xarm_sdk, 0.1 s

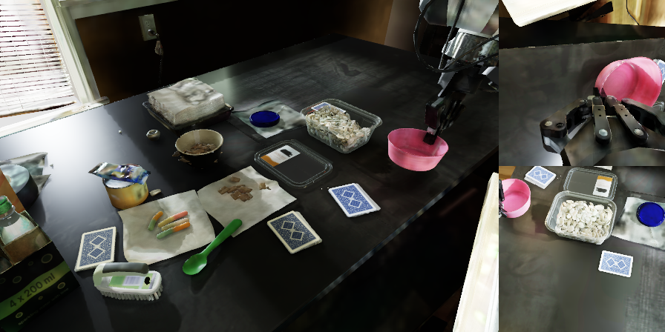R 232 258 73, -28 11 -95, -90 33 30, 5. Camera -510 199 490, 63 49 -60, 58 -81 -5
arm.set_servo_cartesian([232.0, 258.0, 73.2, 162.5, 0.6, -110.4])
arm.set_gripper_position(46)

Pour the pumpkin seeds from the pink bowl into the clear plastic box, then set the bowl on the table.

arm.set_servo_cartesian([250.3, 246.6, 52.5, 165.9, -0.1, -110.2])
arm.set_gripper_position(0)
